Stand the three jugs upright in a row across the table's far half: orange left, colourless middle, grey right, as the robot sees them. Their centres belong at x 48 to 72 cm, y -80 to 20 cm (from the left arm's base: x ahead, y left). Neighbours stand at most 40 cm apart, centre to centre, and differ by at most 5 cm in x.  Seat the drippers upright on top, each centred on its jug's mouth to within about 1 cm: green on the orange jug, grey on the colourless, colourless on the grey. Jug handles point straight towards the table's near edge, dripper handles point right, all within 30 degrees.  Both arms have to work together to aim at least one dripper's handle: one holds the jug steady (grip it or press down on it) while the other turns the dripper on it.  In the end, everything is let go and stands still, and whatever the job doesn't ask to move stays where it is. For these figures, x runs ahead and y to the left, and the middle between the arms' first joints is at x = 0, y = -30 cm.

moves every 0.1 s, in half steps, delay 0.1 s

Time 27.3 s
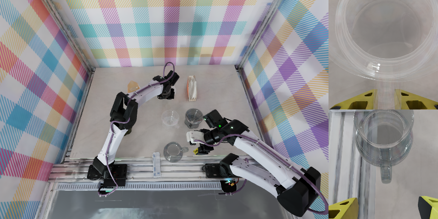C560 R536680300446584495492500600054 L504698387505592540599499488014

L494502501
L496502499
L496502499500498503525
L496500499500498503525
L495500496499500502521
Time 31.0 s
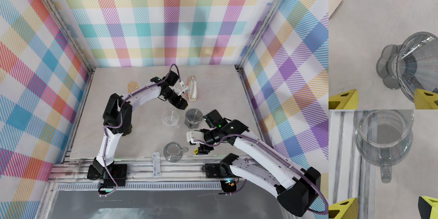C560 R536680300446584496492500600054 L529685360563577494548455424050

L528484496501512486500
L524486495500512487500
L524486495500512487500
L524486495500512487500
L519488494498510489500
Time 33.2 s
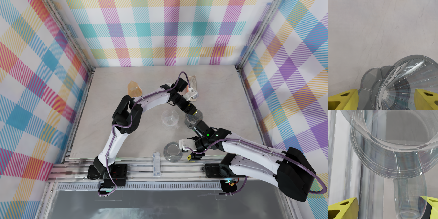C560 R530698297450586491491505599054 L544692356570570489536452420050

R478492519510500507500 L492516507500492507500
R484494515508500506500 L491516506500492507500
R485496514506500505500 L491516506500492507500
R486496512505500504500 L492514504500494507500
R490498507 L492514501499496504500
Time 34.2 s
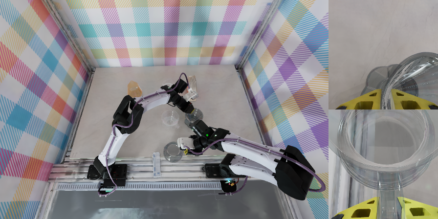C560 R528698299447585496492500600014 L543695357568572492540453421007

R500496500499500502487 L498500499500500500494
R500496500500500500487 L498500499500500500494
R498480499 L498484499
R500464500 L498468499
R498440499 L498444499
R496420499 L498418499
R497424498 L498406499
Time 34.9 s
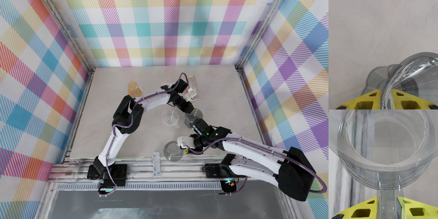C560 R528694300448585496493500600014 L543694357567573491541453422007

R500436493 L504398501
R505464486 L501416498
R507480488 L502430497
R504488488 L502438497502502494494
R500488493 L503438500503502492494
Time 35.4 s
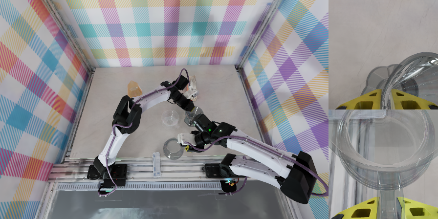C560 R528686300448585496493500600014 L542689357566575490542452423007

R497486498 L506436502506502492494
R495484496501498506490 L508436503506502492494
R494486498501498506490 L508442503506502492494
R494488498 L504454501505502494494
R495492496 L501470496502502494494
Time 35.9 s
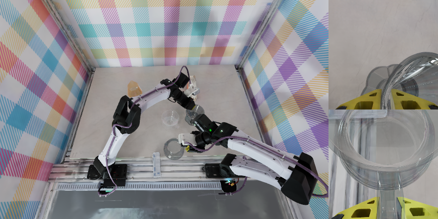C560 R528685300448585496493500600014 L543685357567574491542453422007

R497496498 L501480496
R498498496 L502486497
R498498496 L502498497
R497498498 L502504497
L501506498
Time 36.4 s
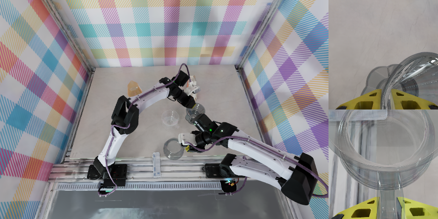C560 R528684300447585496493500600014 L543681357568573492541453422007

L501506498
L500506500
L500506500
L500506500
L499508502
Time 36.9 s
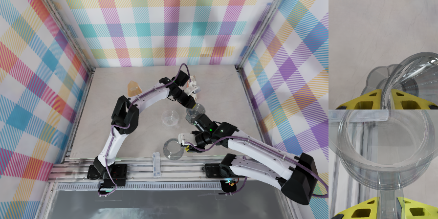C560 R528684299446584495492501600014 L543680357568572491540452422007

L499508502
L499506502
L500504503
hold
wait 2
L492490507502490501494
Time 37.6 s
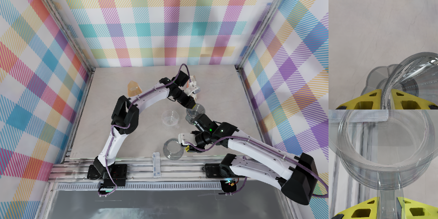C560 R528684299446584495492500600014 L543681357568572491540452422007

L486478512502480501494
L473470522502464501494
L467458538504450501494
L466456549508440499494
L465460557508436499494
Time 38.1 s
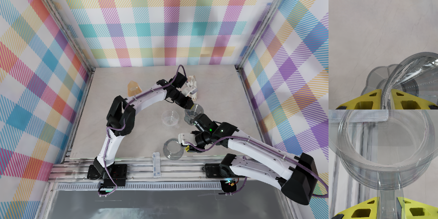C560 R528684299446584495492500600014 L539680356568573498549452428007

R515482496500508500490 L463468560507432500494
R530462493500516500490 L461472563507430500494
R556452495500530500490 L459472565507430500494
R578454499498542496490 L458470563508430499494
R571478498493538492490 L468470556508444499494
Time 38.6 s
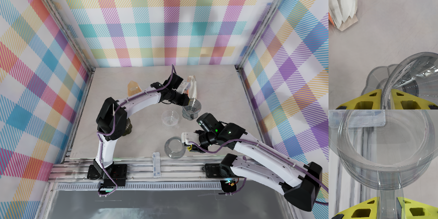C560 R532676300442581503501497600014 L532676363563574523573454449007

R572496514491540488490 L465470554510444500494
R574506531490544487490 L461470556510440500494
R558506529493536490490 L465474547510450500494
R554500535496534495490 L463470547510448500494
R550498540498532496490 L460468547510444500494
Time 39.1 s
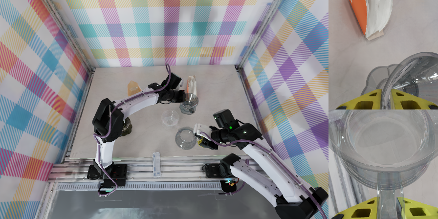C560 R543674305447584514526500596014 L528675368555575537583455467007

R546500539498528496490 L465470541510450500494
R544500545498528496490 L462470541510448500494
R541502548497528498490 L460470540509444502494
R539504544494526498490 L464470535509450502494
R541502553496530499490 L461466536509448502494
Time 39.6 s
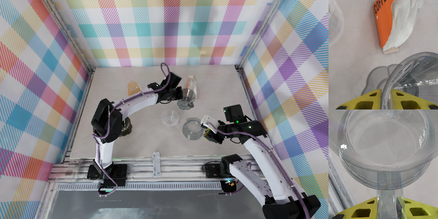C560 R553673315453584526548499588014 L523673373544575550589457487007

R541500563500532500490 L457462538509446502494
R534498558503528500490 L461462536509450502494
R539496569506532499490 L461458539510448503494
R543498577506538499490 L459462539509444504494
R543500572503536500490 L459470535508448506494
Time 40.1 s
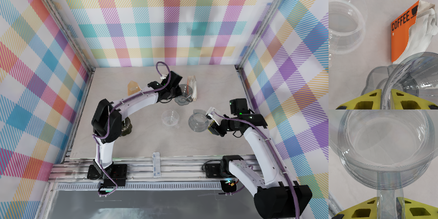C560 R559674324458586531562502578014 L518670377531574560590456507007

R547502580504540498490 L457484535506446509494
R551500585505542496490 L450502533502444511494
R549500579505540496490 L454512531500448513494
R552502584505544494490 L452516531499446514494
R557502587505546494490 L448516529499444514494
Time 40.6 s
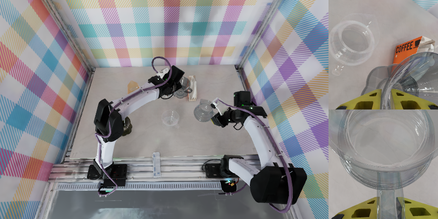C560 R566674336465585538577504563014 L514663382518572567585454527007

R553504582505544494490 L450512527502448514494
R557504590505546494490 L445514527501446516494
R558506593506546495490 L442514527501446516494
R556506592506544495490 L444516528501448516494
R557508595508546493490 L442526521501452518494
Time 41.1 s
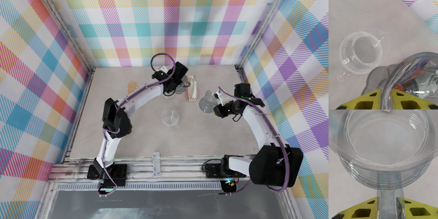C560 R574676351475586543590505543014 L510661386501573569575454548007

R554510598508546493490 L442534517500458520494
R555512603508546493490 L446538515500462520494
R551518605508544493490 L453532513501470518494
R546522606509540492490 L458524513504476518494
R541526605509538492490 L460516513504480518494
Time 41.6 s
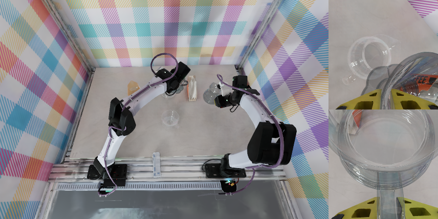C560 R579680367484587546597505523014 L508664387492574567569456557007

R537532597509536492490 L462514514504482518494
R531534588509532492490 L465514514504482518494
R525532576509526492490 L466516515504484518494
R524528565509524492490 L468516513505486516494
R523520557510520490490 L472510507504490515494
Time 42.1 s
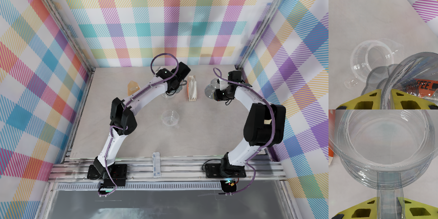C560 R582687380490588547599505511014 L506666388487574566568458560007

R521518546510518490490 L481498506506492509494
R519516539510514490490 L489498502502496507494
R518518533509514492490 L496498502
R518518529507512490490
R517520528507512490490
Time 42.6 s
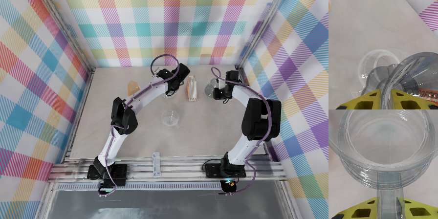C560 R583691384492587548600505507014 L503666388480572567568461562007

R516520525507512490490 L503496500
R516518525507512490490
R516514522507510490490
R517512518504510491490
R516510515504510491490
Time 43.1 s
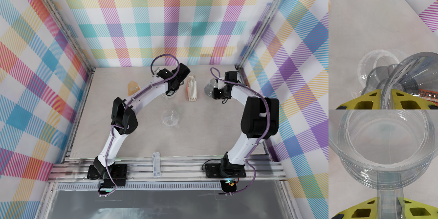C560 R583693386493587549600505506014 L503666388480572567568461562007

R516510515504510491490
R516508515504510491490
R516508515504508491490
R513508512504508491490
R511504508505506494490
R506500505
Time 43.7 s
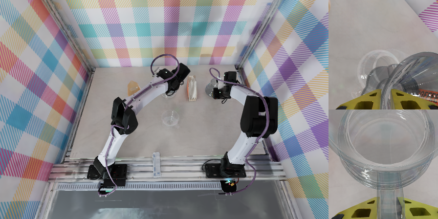C560 R584694387497586550600502503014 L503666388480572567568460562007

R503502500
R500506493
R499508492
R499508492
R499506492
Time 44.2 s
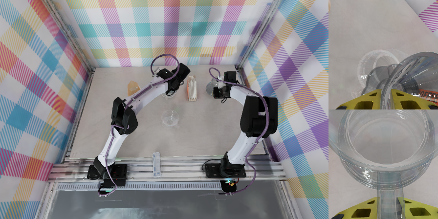C560 R585694389499585552600501501014 L503666388480572567568460562007

R499502494
R498502496
hold
hold
L490500523
L481500543
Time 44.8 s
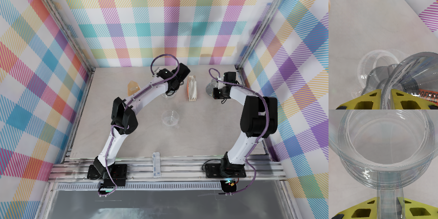C560 R585695388499586551600501501014 L503666389481572567568460562007

L470504560499502502494
L465516564496504505494
L476524542494504508494
L492524517492506507494
L503518502494506505494
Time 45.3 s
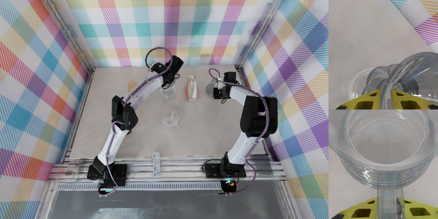C560 R585695388499586551600501501014 L496664399480571568566459563007

L508516496495506504494
L508514496498506503494
L507514498498504503494
R500504497 L507522498
R500512497 L507530498
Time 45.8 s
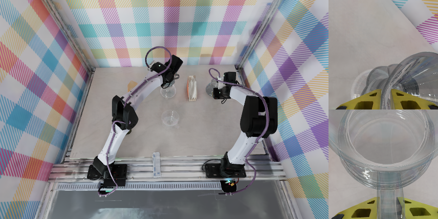C560 R585695388499586551600501501014 L496665399480572567567460562007

R500514500 L507534498
R499512504 L507524500
R500506510 L509504504505502496494
R500506510 L506500502
R501506508 L503496500
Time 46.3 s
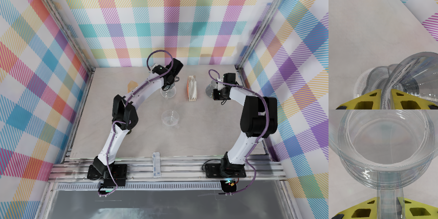C560 R585696387499586550600501501014 L497670399480572566568462562007

R501506508 L501496496
R501506508502500501540 L499496494
R501504508502498501540 L499496494
R501506506500500500531 L498496493
R500510497 L498496493
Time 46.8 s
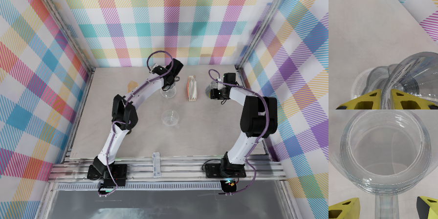C560 R585695388499585553600500501052 L497670400481572567568461562007

R499512494 L499496494
R499510494 L499496494
R499506494 L499496494
R500502497 L499500494
L499506494
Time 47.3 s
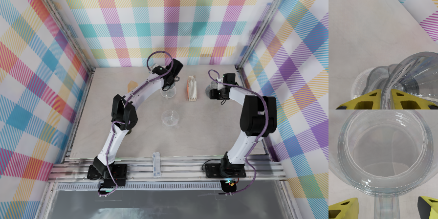C560 R585697388499585552600501501053 L497670400481572567568460562007

L498506496
L498504499
R501484486 L498504499
R499468474 L498504499
R501444461 L498504499497500500540
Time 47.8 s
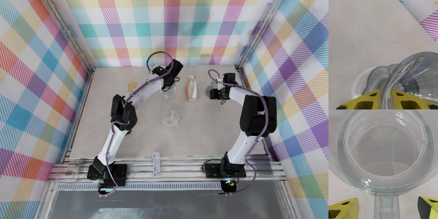C560 R585697388499586551600501501053 L497670399481572567568460562007

R502416454 L498504499497500500540
R485406446504494498500 L498504499498500499532
R467418438499490494500 L500502503500498500506
R456442432492486494500
R438468429487482490500 L501496506
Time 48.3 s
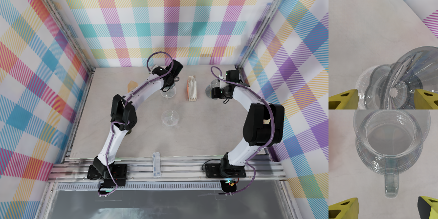C560 R582684381498586551600501504053 L497672398481573566569462562050

R437482428487482488500 L502494507
R435488429486480485500 L502494507
R437490428488482483500 L504490498
R439492427489482482500 L505488486
R443492430490484480500 L506484479
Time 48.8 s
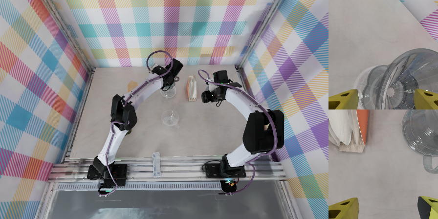C560 R565681372494590544598496520053 L497670398481572566569461562050

R445492429493484480500 L507470470
R447492431493486480500 L506458465
R450490433496488479500 L502446464
R452490434496488479500 L482436457502504497500
R452486437498488479500 L463430450504512495500
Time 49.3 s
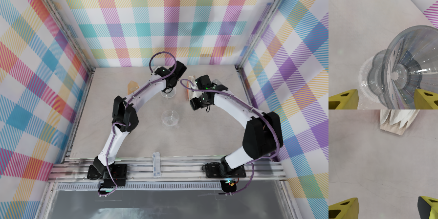C560 R549681361497592538592488537053 L500669392481574564571465561050

R453482443500488480500 L447428443501520496500
R452478447503488480500 L451440459500528490500
R450476453506488479500 L458460473500534487500
R449480455506488479500 L452486481497536490500
R450486453504486478500 L450494483494538491500
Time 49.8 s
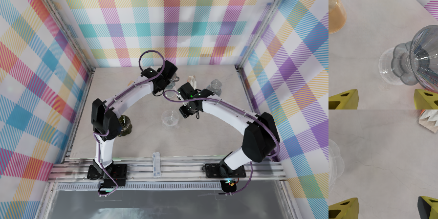C560 R533679350500593538583479552053 L490661380490577562578467554050

R452494454504486475500 L456488482496542489500
R455496457504486475500 L460482480498542489500
R453494455506486475500 L460480477500544487500
R454492458509486474500 L461482476498544489500
R454490458511486476500 L461484476498544489500
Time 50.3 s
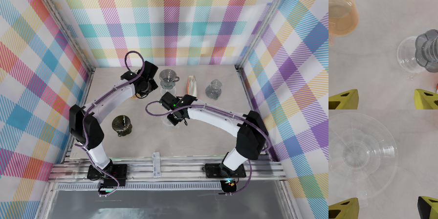C560 R517678340503592539571470564053 L478661375504583556586469540050

R459492462511486476500 L464486475498544489500
R468494469511488478500 L468490476498540489500
R478496476511490478500 L477490478500536490500
R486496482512494481500 L483492480499532492500
R492496487510496483500 L487494480499528492500
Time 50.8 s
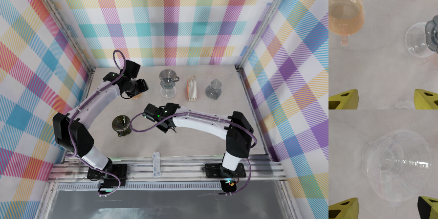C560 R504678332505590544558462572053 L468660371517585550591467524050

R503494492508498486500 L492496481499522494500
R510500500507500488500 L494498481499516494500
R512506504508500489500 L500498483499512494500
R509512504508500489500 L498498486501508496500
R506514505508498489500 L497498488501506496500
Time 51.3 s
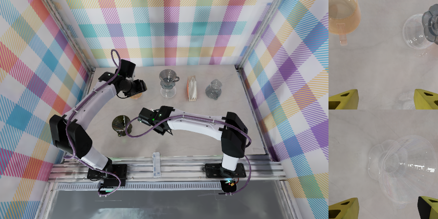C560 R501678330506589546554459573053 L467659370523585548593466516050

R504516505507498490500 L496498489
R502516507507498490500 L498496493
R504510508509498492500 L501496498
R504506508509498494500
R504500508508498496500 L502498504
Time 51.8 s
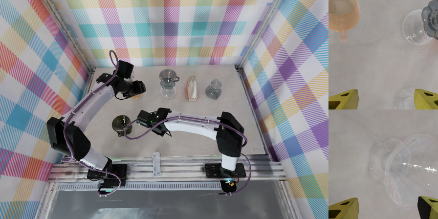C560 R501681330509588546552457574053 L466659368525585546593465514050

R507500508508498496500 L501498506
R507500508508498496500 L501498506
R508500506508500496500 L501498506
R509500504506500495500 L501498506
R509502502 L501498506
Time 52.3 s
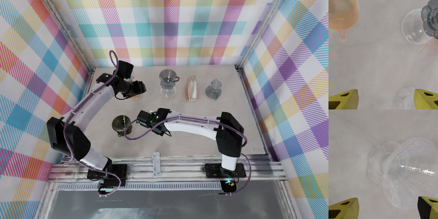C560 R500681331509587548551454573053 L467659368525585547592465514050

R507502500 L499498504
R506502499
hold
hold
hold
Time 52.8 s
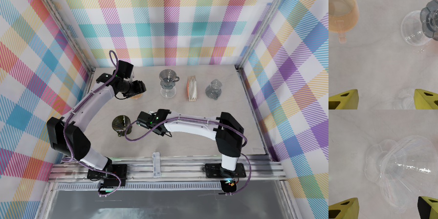C560 R501681331511586549550453572053 L467659368526584547592464514050

R501514506 L486508492497508500500
R500528510499498502500 L470514483496516499500
R502550521 L448524469491528498500
R502564531 L439526457488540496500
R497550530 L463516460490536497500
R494544531 L465524449487544498500
